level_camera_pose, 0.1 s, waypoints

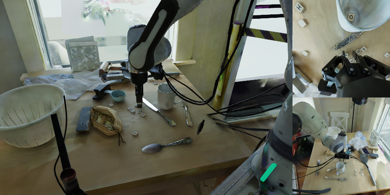R -29 538 785, 1 100 -2, 3 -2 -100, 37. Camera 558, 0 54 84, 100 0 0
R493634446501600498503498400037

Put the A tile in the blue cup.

R491636448501600499503499400038
